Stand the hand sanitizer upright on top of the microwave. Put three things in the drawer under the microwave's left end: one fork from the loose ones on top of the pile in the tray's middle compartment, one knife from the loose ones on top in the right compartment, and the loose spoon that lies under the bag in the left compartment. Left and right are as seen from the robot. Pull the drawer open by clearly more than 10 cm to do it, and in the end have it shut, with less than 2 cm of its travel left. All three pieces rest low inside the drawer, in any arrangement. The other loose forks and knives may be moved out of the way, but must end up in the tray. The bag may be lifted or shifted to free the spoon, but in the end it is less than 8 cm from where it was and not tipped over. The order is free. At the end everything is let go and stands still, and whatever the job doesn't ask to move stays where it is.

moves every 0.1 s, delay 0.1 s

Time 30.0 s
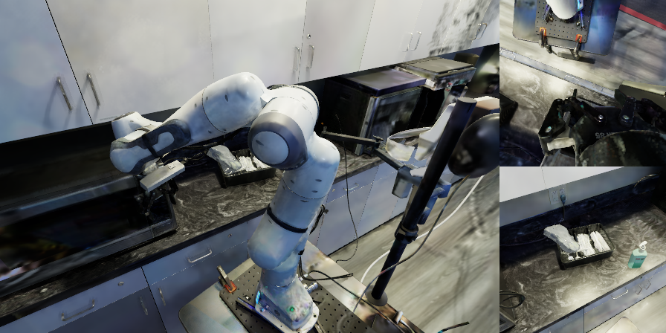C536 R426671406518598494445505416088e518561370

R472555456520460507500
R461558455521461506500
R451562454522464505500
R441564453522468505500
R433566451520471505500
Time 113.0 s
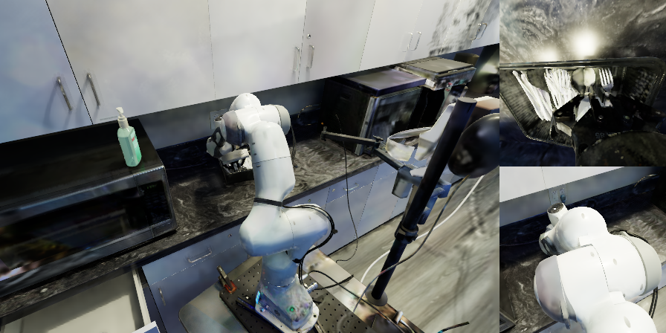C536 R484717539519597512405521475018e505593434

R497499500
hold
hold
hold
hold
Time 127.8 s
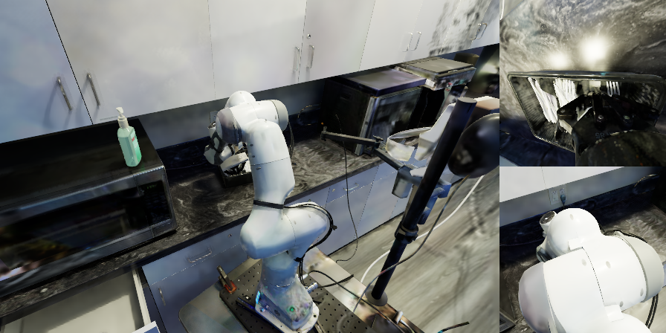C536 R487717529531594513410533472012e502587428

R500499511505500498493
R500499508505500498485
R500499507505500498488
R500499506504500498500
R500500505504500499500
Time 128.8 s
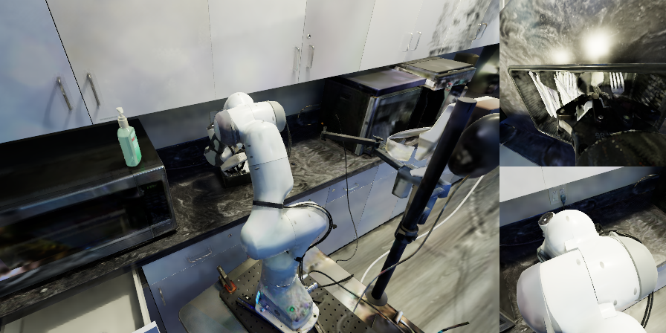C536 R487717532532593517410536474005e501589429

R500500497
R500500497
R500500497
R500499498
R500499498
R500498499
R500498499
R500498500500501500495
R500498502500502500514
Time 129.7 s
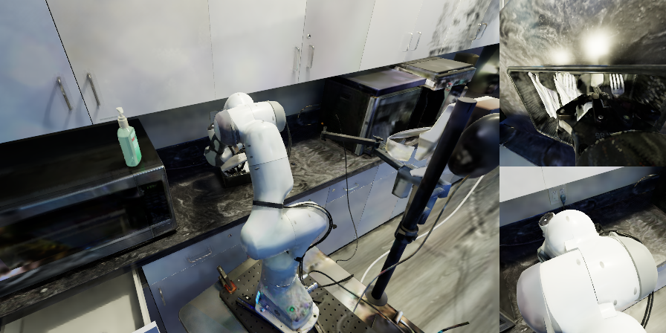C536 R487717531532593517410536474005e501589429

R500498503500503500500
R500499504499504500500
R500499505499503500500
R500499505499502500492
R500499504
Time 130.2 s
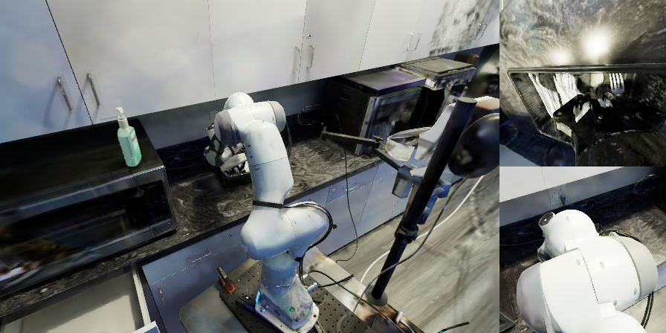C536 R487717532532593517410535476018e501589429

R500499504499502500504
R500500503498502500508
R500500503498502500506
R500500503
R500501503
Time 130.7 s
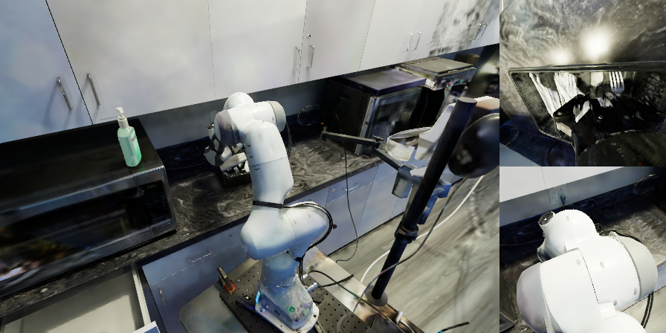C536 R487716532532593517409535477020e501589429

R500502502
R500503502
R500503501
R499502501
hold
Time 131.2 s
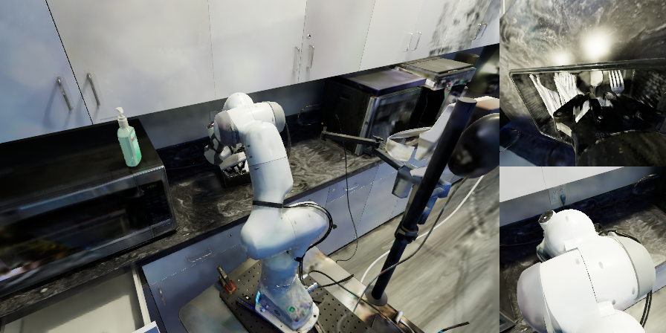C536 R487717532533593515409535479020e500590430

hold
hold
hold
hold
R500500500500496500500
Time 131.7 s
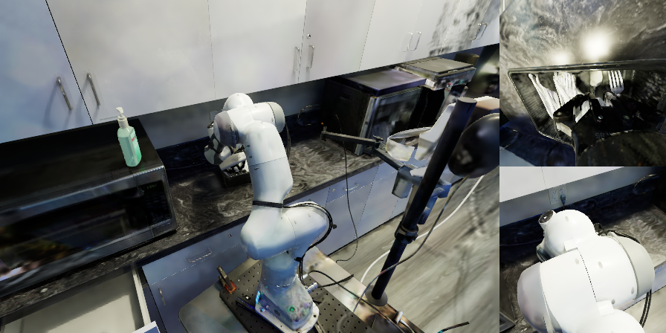C536 R487717533533593515409535478020e500590430

R501500501500492500500
R501502502501489500500
R501503503501486500500
R501506503502489501500
R501508501502492500500
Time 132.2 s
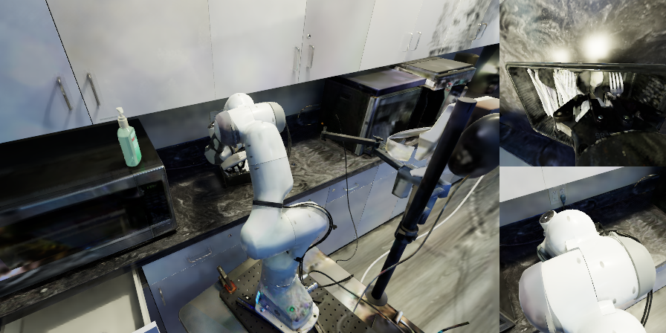C536 R487717534531594517412535468020e501590430

R501510500503495500500
R501510500503497500500
R500508500503497500500
R500506500503498500500
R500506500503498500500
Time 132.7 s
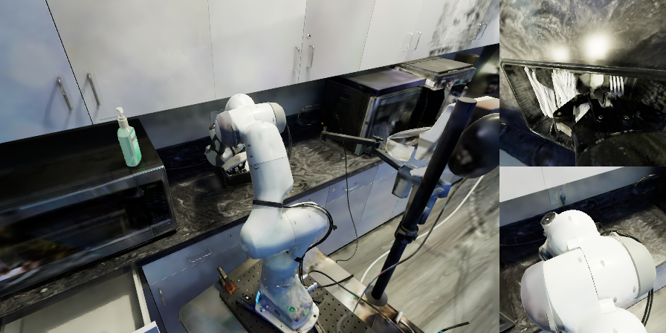C536 R488719534531594517413535466020e501590431

R500506500503498500500
R500506500503498500500
R500506500503498500500
R500506498
R501506497
R501506496
R501506495
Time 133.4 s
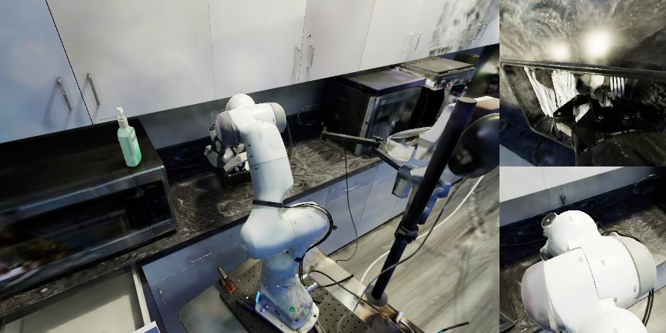C536 R487719535530593520413535465020e501590431

R501506495
R501506495
R501506495
R501502495500502500500
R500498496500504500500
R498495496499507502500
R495491497498510503500
R492491500498511504500
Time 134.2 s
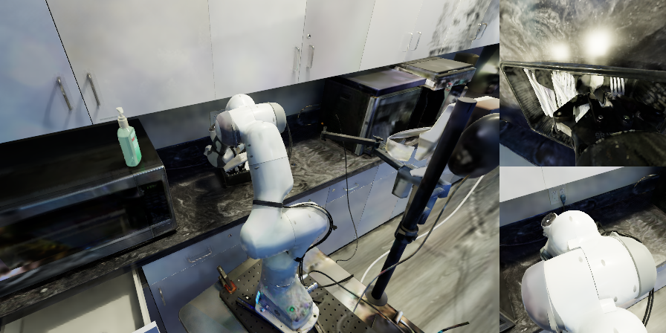C536 R487719535529593520412535467020e501591431

R488490503497512505500
R488492506497510504500
R489494508497509503500
R492496507498506502500
R495496506498505501500
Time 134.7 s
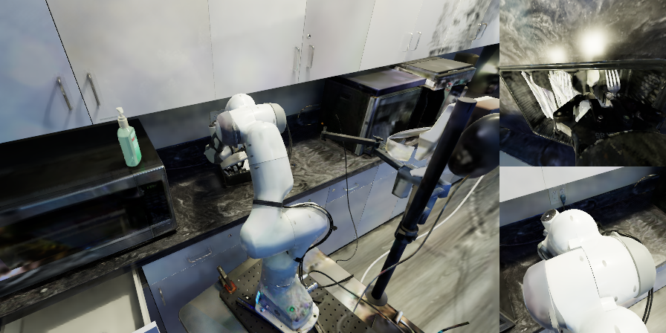C536 R485718536527595517408531474020e501591432

R496496504498504501500
R497496502498504501500
R496496501498504501500
R497496500498504501500
R497496501498503501500
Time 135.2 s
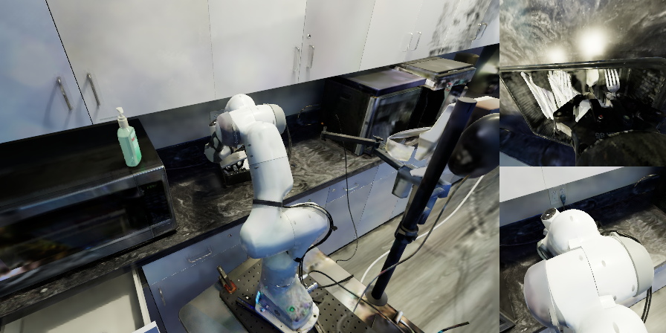C536 R484717537527595516408530475020e501592432

R498497501
R499498500
R499499500
hold
hold
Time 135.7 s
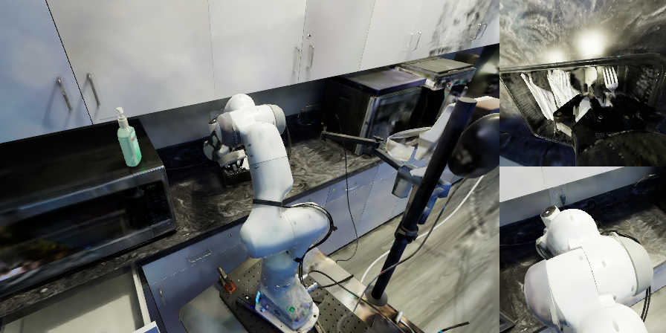C536 R484717537527595514407529477020e501593433

R501497498501503502493
R503494497501507503493
R504489496501516508487
R504484495502524512492
R504479496502529514490
R504477496502531514500
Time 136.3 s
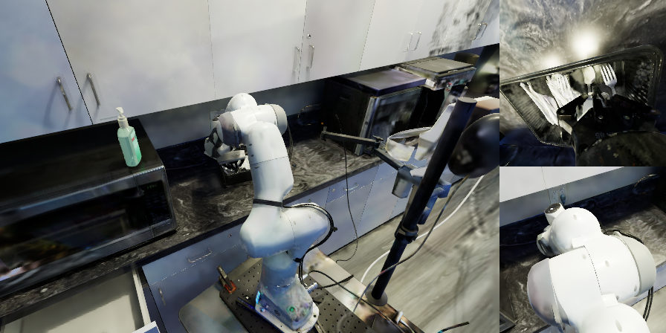C536 R484716538520597511403521493004e503592433

R504480498502524511500
R504484501501517507500
R506489500500510504500
R508492500500506502500
R509494499500503501499
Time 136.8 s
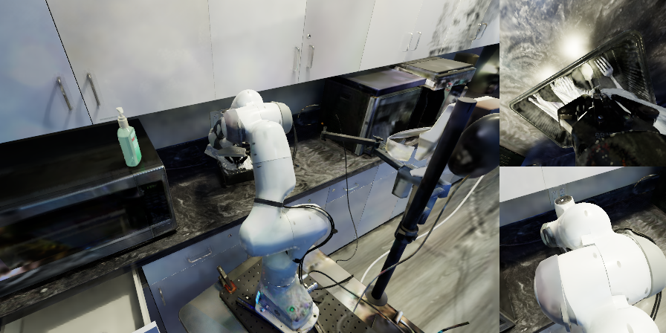C536 R486711540511599509402510518001e506590432

R510495498
R508496497
R505496496
R503496496
R502496495
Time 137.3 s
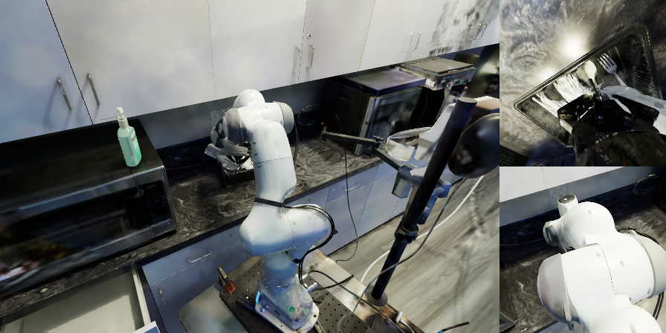C536 R488710541511599509402509520001e507590433

R501496495
R501496495
R501497495
R501498495
R501500495
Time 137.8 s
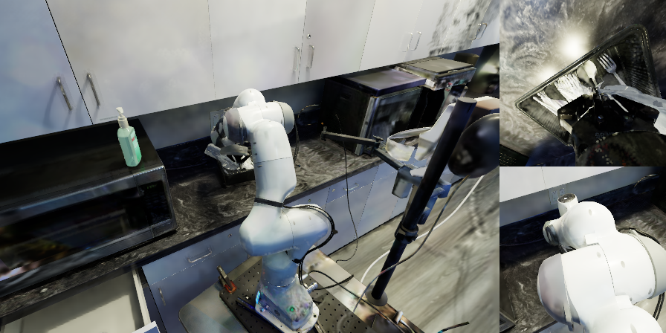C536 R488709541511599509402509520001e507590432

R501501496
R500502498
hold
hold
hold
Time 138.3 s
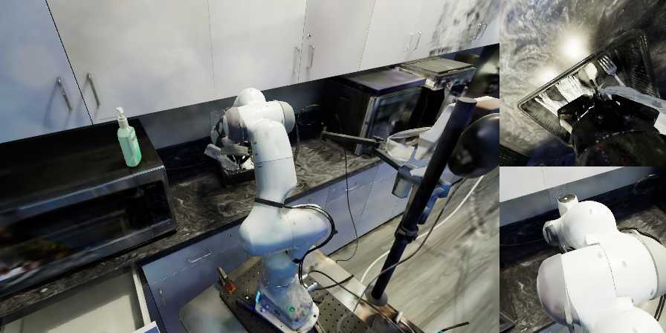C536 R488709539511599508402509520001e508589432

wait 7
R502500502
R504499503
R506499504
R507498504
R505498504
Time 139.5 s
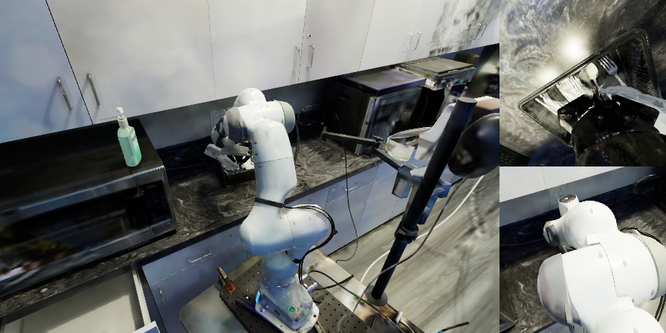C536 R489709540511599508403509520001e508589432

R503498503
R501498503
R500498503
R500498503
R500498503
R500498503
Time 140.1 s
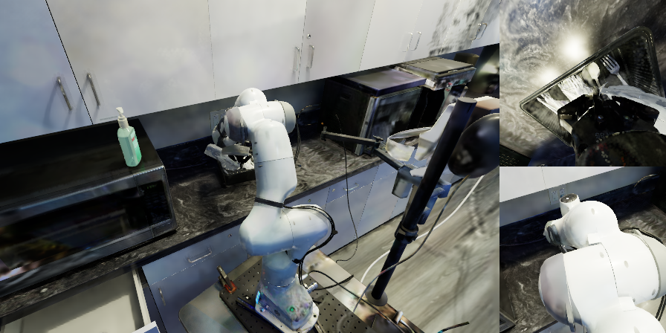C536 R490709540511599508403509520001e508589432

R500499502
R500499502
hold
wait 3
R499498497500497498499
R497496493500493496499
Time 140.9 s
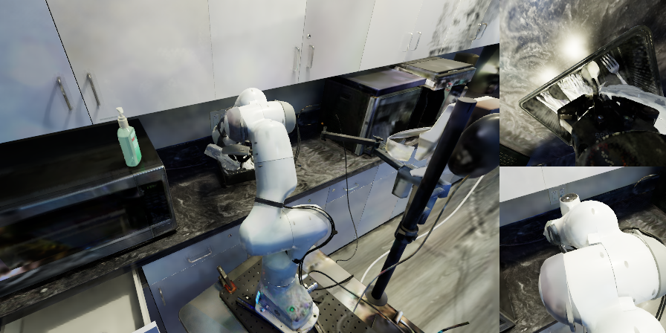C536 R490709540511599508402509519001e508589432

R494496486498485490499
R490497480498477485499
R491505477497473481514
R494513475497472479505
R502519482498478481505
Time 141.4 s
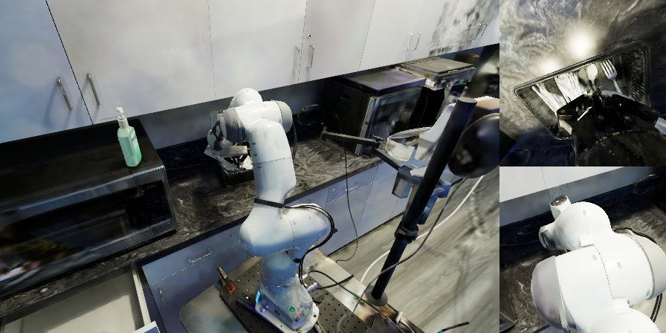C536 R485710537521597512403522494012e505589431

R508522490499484484500
R511520500500490488506
R511517507501494492500
R508512509501497495500
R505507509501498496500
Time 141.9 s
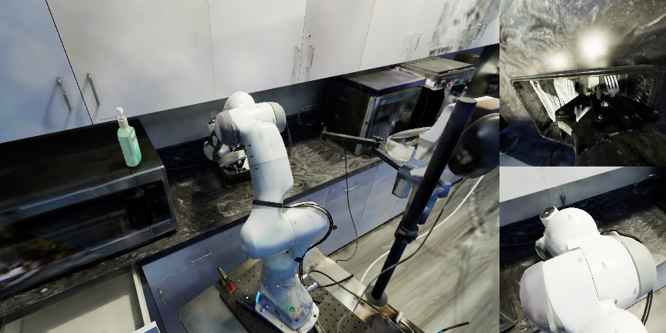C536 R486715534530595513407532481012e501590430

R503504508502498496500
R502503507502498497500
R502503506501498497500
R502503506501498497500
R501503505501499497500
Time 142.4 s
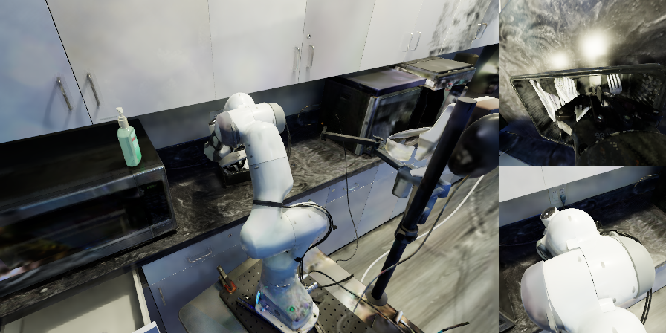C536 R487716535531594514408533480012e501591431

R501503503
R500502502
hold
hold
hold
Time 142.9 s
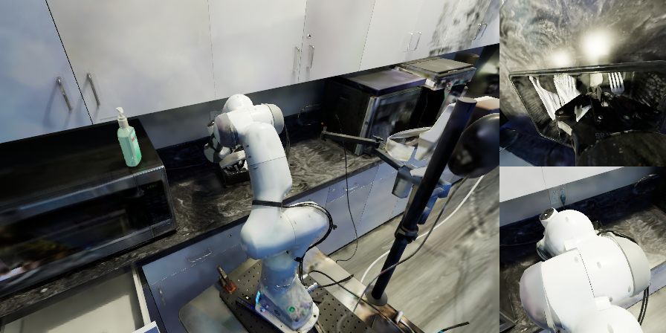C536 R487717536533593515409535479012e500592432

hold
R500499498
R500499498
R500499498
R500499498
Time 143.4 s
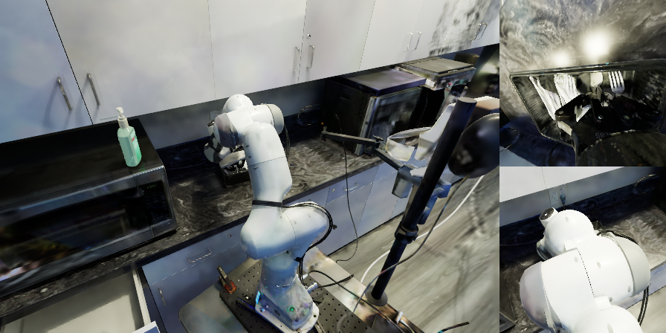C536 R487717537533593515409535480012e500592432

R500499498
R500500500
R500500502
R500500504500500500507
R500500506500500500507
R500501505500500500505
R500502504
R501502503
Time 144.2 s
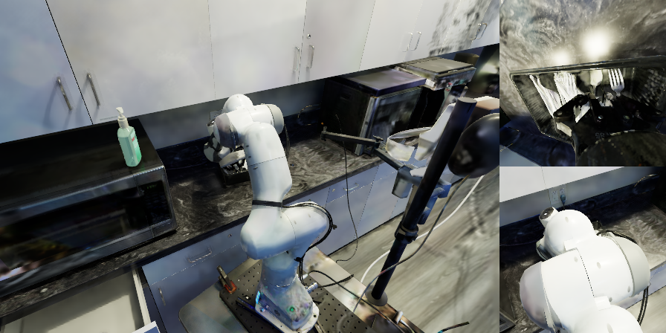C536 R487716537532593516408535480019e500593432

R501502502
R501502502
R501502502
R501501501
hold
hold
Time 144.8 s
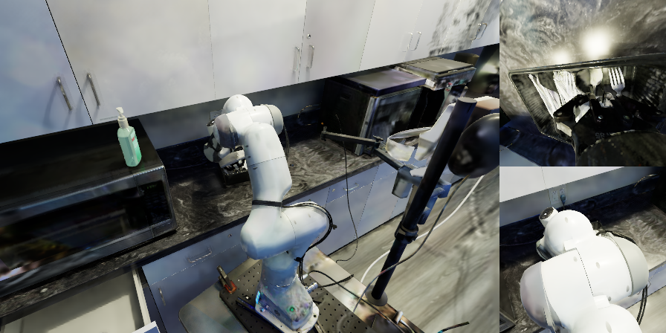C536 R487717538533593516409535480019e499593432

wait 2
R501502500
R501504500
R501507500
R501509500
R501510501
R501509501
R500507502
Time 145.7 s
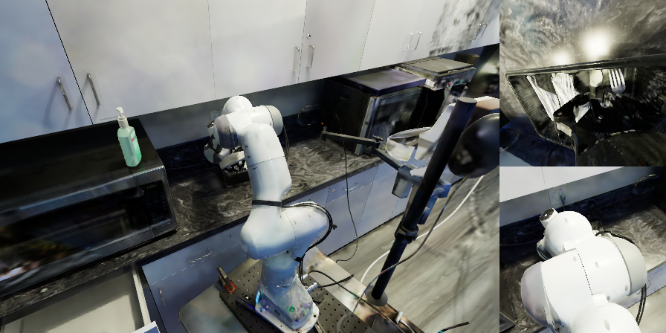C536 R487719538533593515409536480019e499594433

R500505502
R500505502
R500505501
R500505501
R500505501
R500505501
R500504501
R500504501
R499503500
R499503500
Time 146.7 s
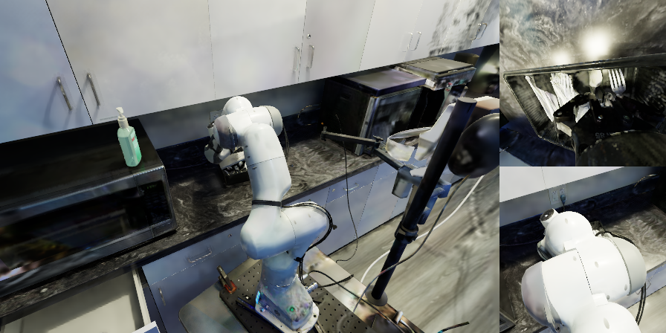C536 R487719538533593515409536480019e499595433

R499503500
R499503500
R499503500
R499503500
R499503500
R499503500
R499503500
R499503500500500500481
R499503500500500500481
R499503500500500500484
R499502500500500500492
R499502500500500500492
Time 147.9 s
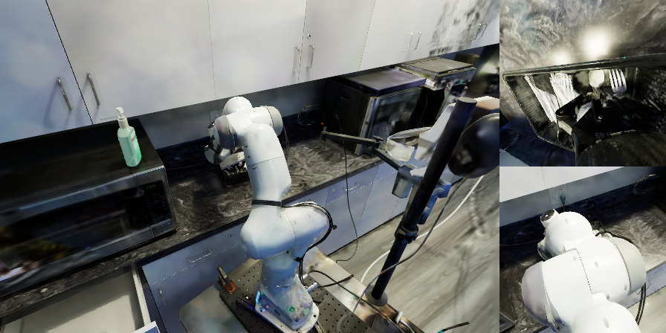C536 R488720538533593515409536480009e499595434

R500500500500500500492
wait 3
R500498498
R500497496
R501497493
R502497491
R503497488
R504496486
R504496486
R504496486
R504496486
R504496486
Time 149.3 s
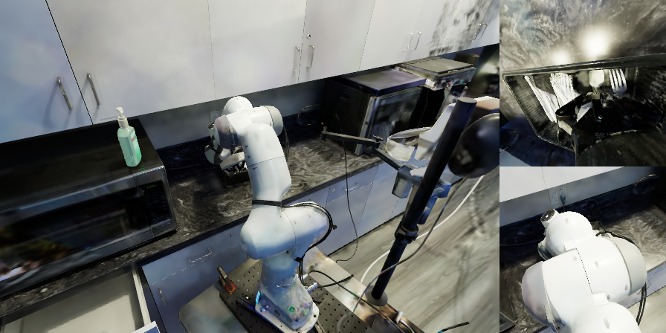C536 R488720538533593515409535480009e499595433

R503496486
R503496486
R504496486
R504496486
R503496486
R503496486
R504496486
R504496486
R503496486
R503494487
R502493489
R501491490
R500489492
R501489492
R501489492
R501489492
R501489492
R500489492
R500489492
R500489492
R500490493
R500492493
R500496494
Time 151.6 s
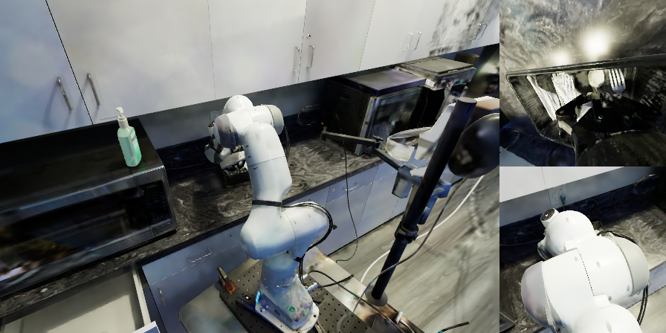C536 R488718537532593516408535480009e500593432

R500499497
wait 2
R500501502
R500501502
R500501502
R500501502
R500501502
R500501502
R500501502
R500501502
R499500501499495500492
R498500500498490500492
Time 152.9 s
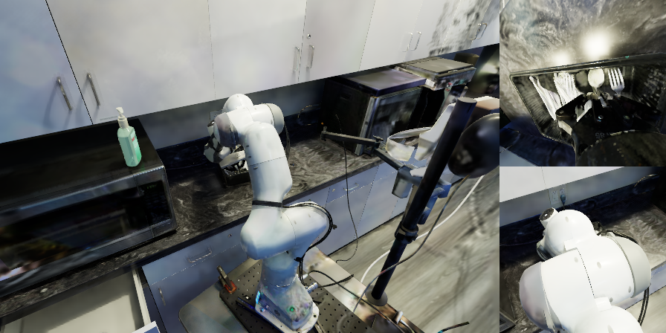C536 R488717536533593515409536480009e500592431

R492497497493482502492
R485494494490475503492
R480491491487473505492
R478486489485473506492
R481477490485478502492
